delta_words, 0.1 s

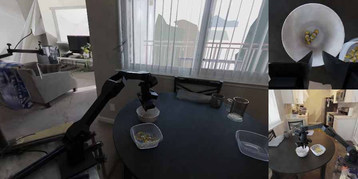R 77 508 815, 5 100 5, 29 4 -96, 22. Camera 617, 0 41 91, 100 0 0

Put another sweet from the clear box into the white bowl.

R down 2 near 1 tipaway 0 open 2
